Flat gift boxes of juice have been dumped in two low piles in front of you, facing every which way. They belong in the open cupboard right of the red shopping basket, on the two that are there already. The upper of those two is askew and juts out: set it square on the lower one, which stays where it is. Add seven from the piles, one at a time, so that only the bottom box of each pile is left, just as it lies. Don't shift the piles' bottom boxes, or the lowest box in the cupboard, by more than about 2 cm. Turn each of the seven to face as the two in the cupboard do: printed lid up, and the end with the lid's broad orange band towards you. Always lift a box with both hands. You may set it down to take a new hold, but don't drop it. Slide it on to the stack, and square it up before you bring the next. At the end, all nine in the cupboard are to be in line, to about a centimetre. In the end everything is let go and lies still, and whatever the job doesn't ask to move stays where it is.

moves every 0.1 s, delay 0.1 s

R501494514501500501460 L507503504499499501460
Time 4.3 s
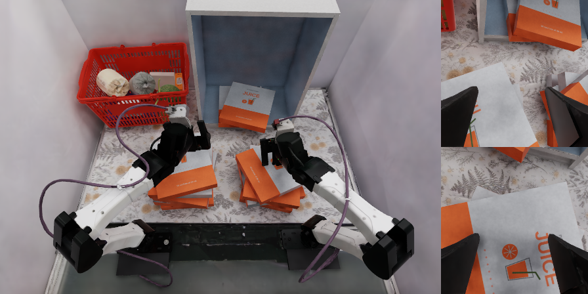C559 R550699370486558580598496520085 L480680375526539588594471485086

R502488528503500501460 L514507509498498503460
R501483538505500502460 L520509512497497504460
R499476548508499503460 L522504517497496504460
R497471552511498504460 L521496521499495504460
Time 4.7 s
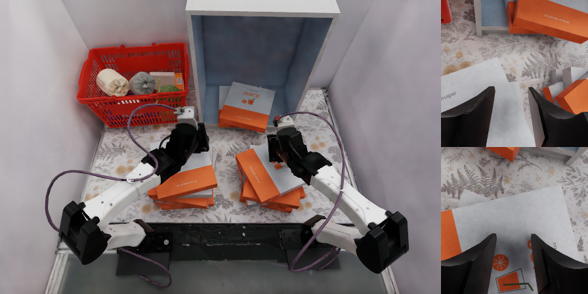C559 R553701376489562578598495518026 L485688376524547585596476486026

R498473555511498504474 L519493523500495504475
R500477556511498504500 L518496524499495504500
R499480556511498504500 L517498524498495505500
R499480556512498504500 L517497525499496505500
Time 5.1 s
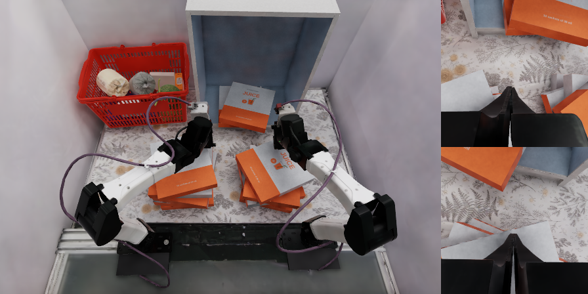C559 R555701388489560579599496516000 L491690382520551584597480489000

R499481556512498503500 L516499526499496505500
R499481557512498503500 L514501526498496505500
R500482557512498503500 L512502526498496506500
R501484558513499503500 L509505527498497507500
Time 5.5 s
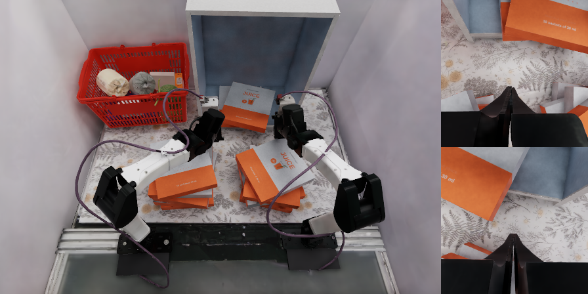C559 R557704404489558581599497515000 L497694391515556581599486492000

R501486557513499503500 L504507528498497507500
R501486556512499503500 L502509528498497508500
R501487556512499503500 L500512526497498508500
R502488556513499503500 L498514524497498507500
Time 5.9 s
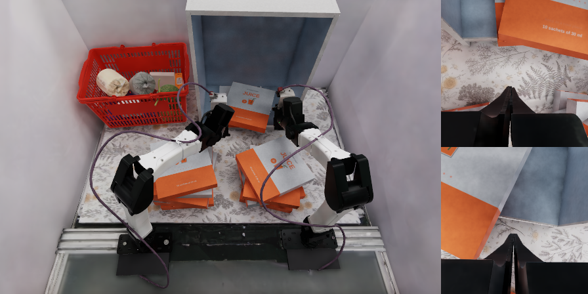C559 R559709417490556582599498513000 L501700398511561578599492493000

R502489552513499502500 L497514520497499506500
R500486541511499502500 L497508516499499505500
R499486535510499502500 L498505513500499503500
R498485530510499502500 L499501511500500502500
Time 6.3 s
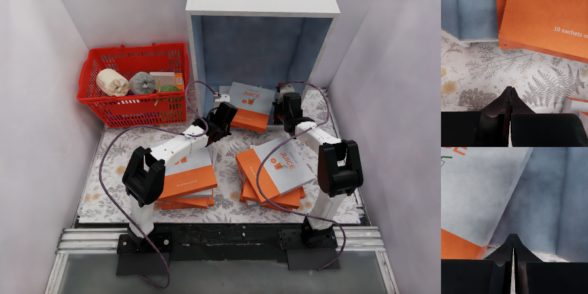C559 R560714427490554584599499513000 L501708401507566575600497494000

R498486529510500502500 L499500511
R499490526508500501500 L499499511
R499488524508500501500 L499499510501500501500
R499485523508500501500 L500498510
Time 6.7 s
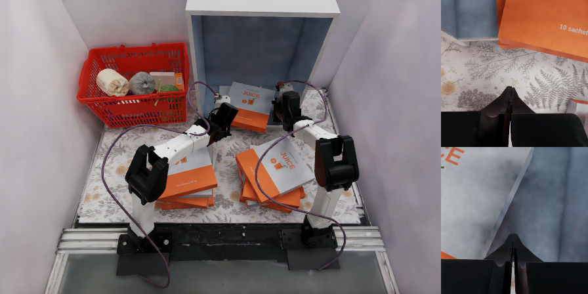C559 R561717431490553584599500512000 L501710402505567574600498495000

R500484522508500501500 L500498510
R499484521508500501500 L500497510502500500500
R499485521508500501500 L500495511
R499485519508500501500 L501495511502500500500
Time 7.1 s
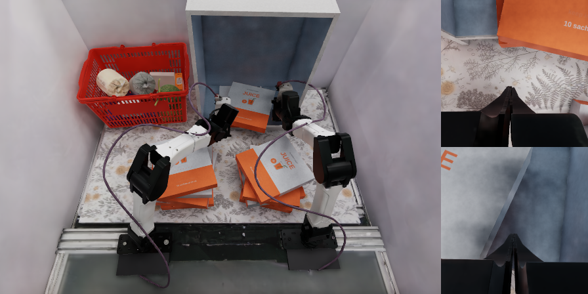C559 R561718433490553584599500512000 L501713402505568573600499495000

R499483518508500501500 L501494511
R499481516508500501500 L501492511
R499479515508500501500 L501489510503500499500
R499479515508500501500 L500488509503500499500
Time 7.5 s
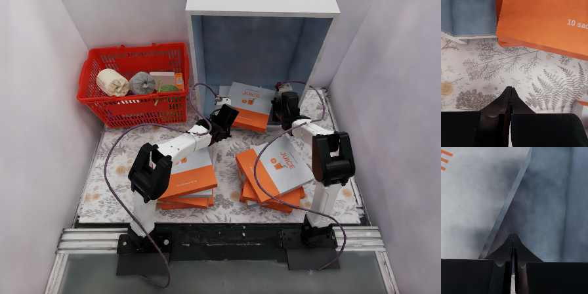C559 R561719434490552585599500512000 L501714402504569572600499495000

R499479515507500501500 L500488509503500499500
R498480514507500501500 L500490508503500499500
R499482512506500501500 L500494505
R499489507504500501500 L500498502
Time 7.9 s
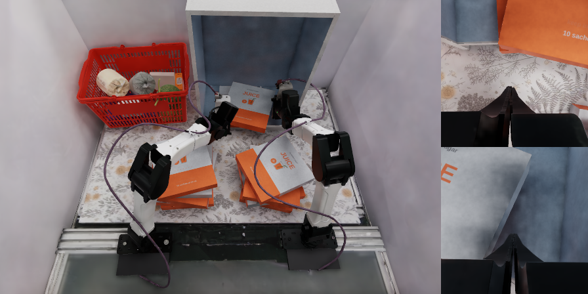C559 R561715437490548587599500511000 L501711404505567574600498495000

R500496503 L501499501
hold
hold
hold
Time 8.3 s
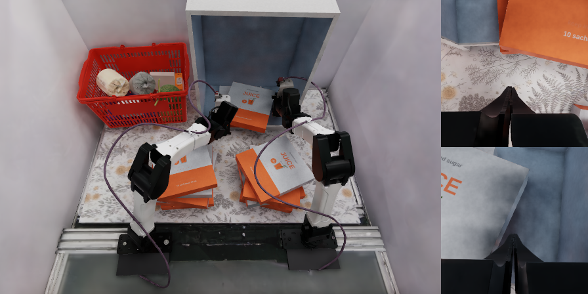C559 R561714438490546588599500511000 L500711404505567574600499495000

hold
hold
hold
hold
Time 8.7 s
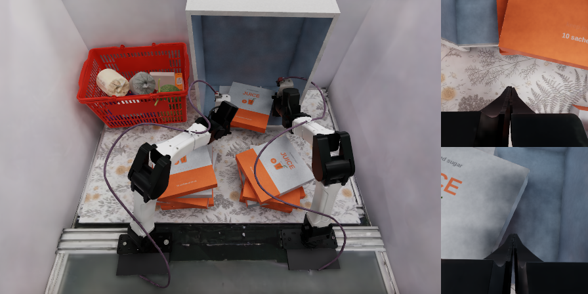C559 R561714438490547588599500511000 L501711405505566575600498495000

hold
R492505498498501500500
R484510497495503499500
R478510500495501499500
R474509501495499500500
R475507500496496501500
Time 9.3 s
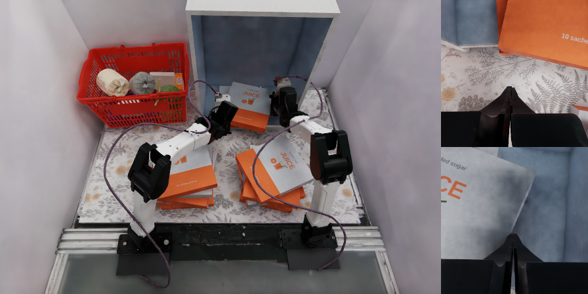C559 R559715439492548587600499509000 L501711405505566575600498495000

R471507500497494502500
R468507499498492502500
R469506498498492502500
R470504498499492503500
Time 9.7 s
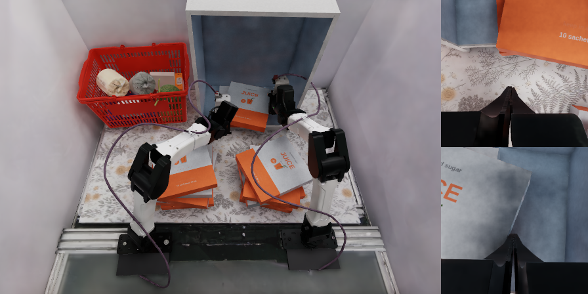C559 R558715441493549587600498509000 L501711405505566575600498495000

R471503500499492503500
R470501501500492503500
R470499503501492503500
R471498503502492503500
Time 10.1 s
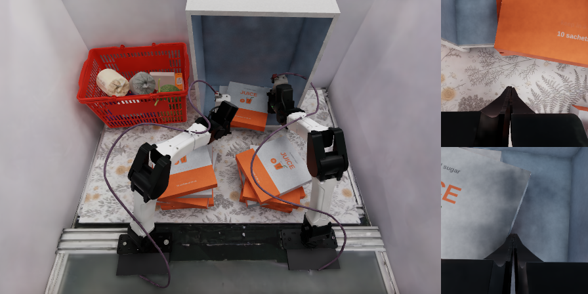C559 R557715442492548587600498510000 L501711405505566575600498495000

R472497502502492503500
R473497500502492502500
R474498499502492502500
R474498499502492502500
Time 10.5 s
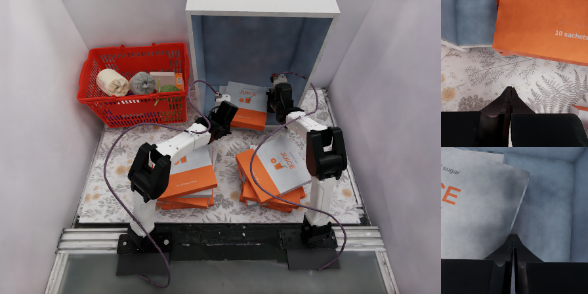C559 R556715443492548587599498510000 L501711405505566575600498495000

R474498499502492503500
R474498499502492503500
R475498499501493502500
R479499498500494502500
R486498498500496502500
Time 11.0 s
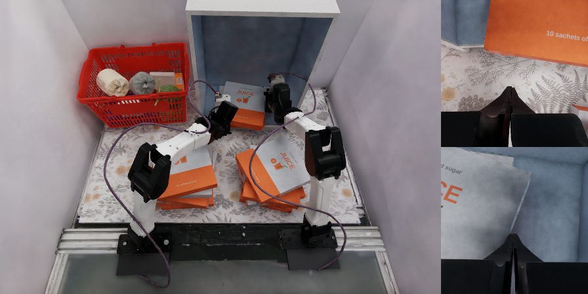C559 R551715444487547587599499515000 L501711405505566575600498495000

R495498498
R502499499
R503499499
R503499499
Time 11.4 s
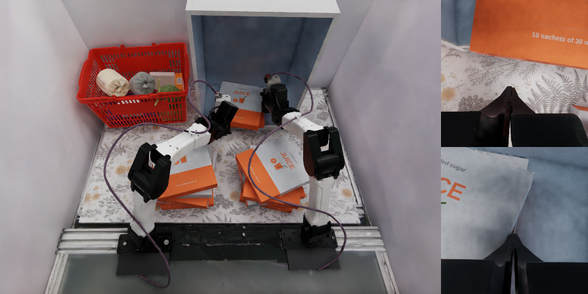C559 R549715443485546587598500517000 L501711405505566575600498495000

R504499499
R503499499
R503499499
R503499499
R503499499
R503499499
R503500499
R503500499
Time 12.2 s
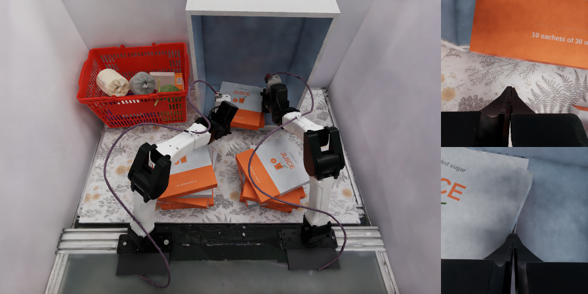C559 R549715443484546587598501517000 L501711405505566575600498495000

R503500499
R510486498501501499500
R517473496502501499500
R521464495503501498500
R525456493503502497500
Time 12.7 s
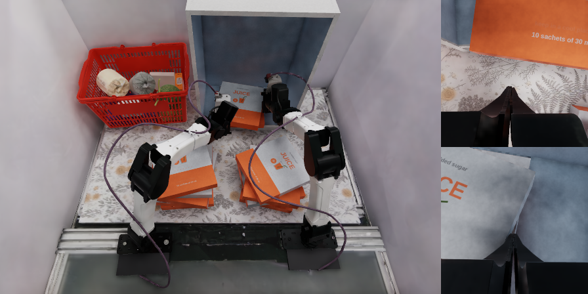C559 R549713442481547586598503520000 L501711405505566575600498495000

R527454492504503496500
R522469483503505496500
R515485473502507496500
R509497462501507496500
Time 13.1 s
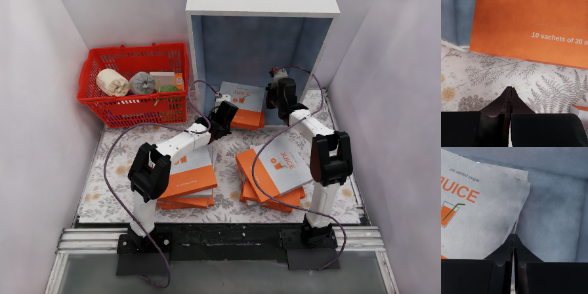C559 R551701438479543588598504521000 L501711405505566575600498495000

R506504455500507496500
R506501467501508497500
R508495469503508497500
R510493469504509497500
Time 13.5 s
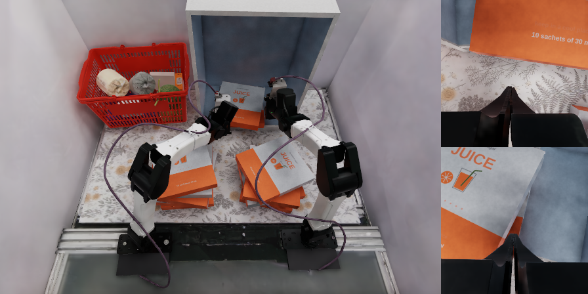C559 R547703425477546586597505523000 L501711405505566575600498495000

R512497472503509496500
R510497469502509496500
R510497468502509496500
R513503470501509496500
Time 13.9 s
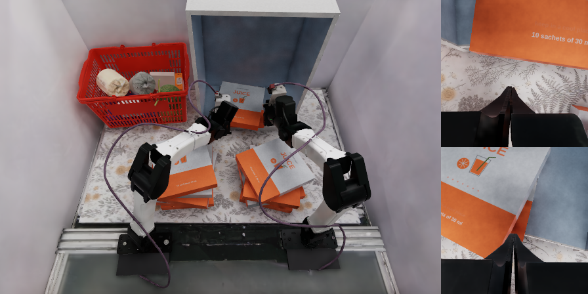C559 R545702414477545586597505523000 L501711405505566575600498495000

R513505467500509495500
R513508465498509494500 L499501499499500501500
R514512466497509494500
R512509472496509494500 L498502498494500501500
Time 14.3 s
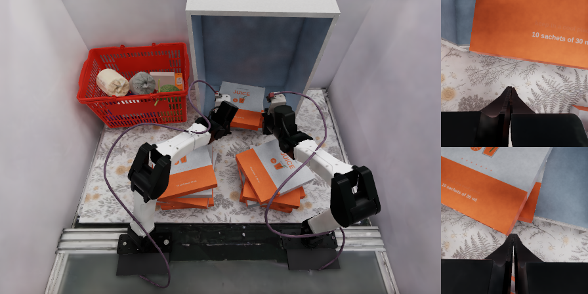C559 R542701403477545586597505524000 L501711405505567575600498495000

R511506480495510494500 L496503497489500501500
R507512491491510492500 L494502497482502502500
R504518498487510491500 L492499498478504501500
R501519503483510490500 L488500496476505501500
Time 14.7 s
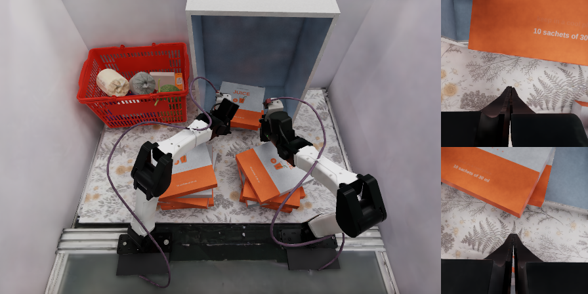C559 R539701397477550583597506523000 L500711405504574567600500494000

R499524505480510489500 L485503491474507502500
R496532500475508489500 L485504488482509502500
R494535495473506489500 L486502487490510501500
R496534494474506489500 L484501489500509501500
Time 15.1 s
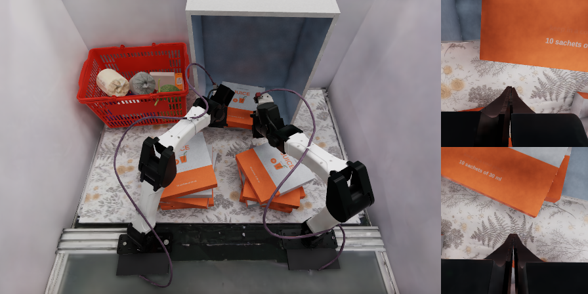C559 R532705400480565573598507520000 L496712406505584554600500490000

R499532493476505489500 L485494495509507500500
R508527500484505490500 L494482510514506496500
R516521507491504491500 L504473524515504494500
R520516511496504492500 L507475528513503494500
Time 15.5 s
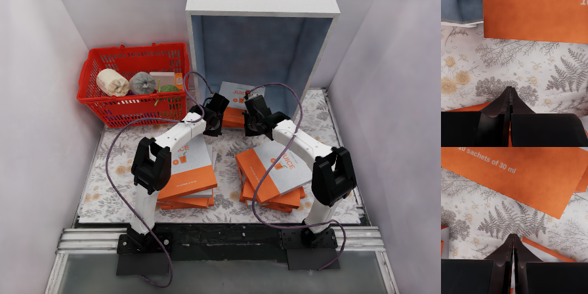C559 R527711399482577561598507519000 L492717403507584554599502485000

R520511516499504492500 L507482524509502496500
R520509517501504492500 L507485522507502496500
R519511515500503492500 L508489520505502497500
R518514511499502491500 L507495518503502497500
